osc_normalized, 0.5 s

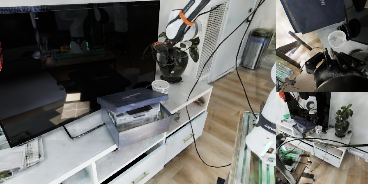R 499 -247 249, 0 0 -100, 70 -71 0, 17. Camera 179 699 707, 42 -75 -52, -86 -51 3

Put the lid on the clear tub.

[0.000, 0.005, -0.001, 0.000, 0.000, 0.000, 0.60]
